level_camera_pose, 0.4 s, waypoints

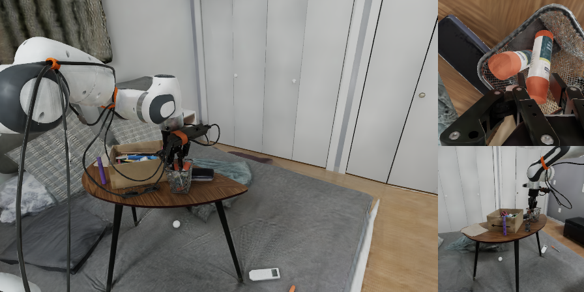R -169 473 878, 2 99 10, -73 8 -68, 34. Camera 567, -1 41 91, 100 2 0
R458618470502599510427508432034

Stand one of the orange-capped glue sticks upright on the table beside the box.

R457619470501599511427508432034
